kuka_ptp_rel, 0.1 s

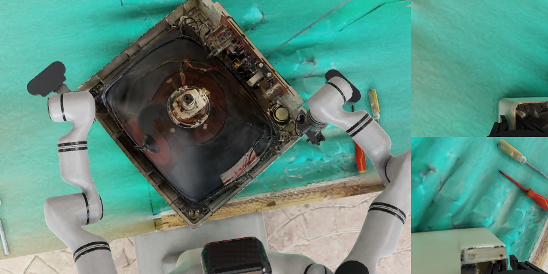R joints 49 78 -123 -70 -104 -96 269, 307 -294 108, -18 -8 -98, -83 -53 20, 19. L joints -60 -102 72 37 158 83 -214, 488 275 87, 20 1 -98, 52 -85 10, 19. Camera 253 97 1449, 7 -9 -99, -15 -99 8

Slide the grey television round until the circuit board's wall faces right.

R: PTP_REL {A1 -0.02, A2 -0.08, A3 -0.35, A4 0.01, A5 0.12, A6 -0.51, A7 0.18}
R: GRIP(16.8)
L: PTP_REL {A1 0.19, A2 -0.16, A3 -0.24, A4 0.93, A5 -0.04, A6 0.23, A7 -0.12}
L: GRIP(17.5)
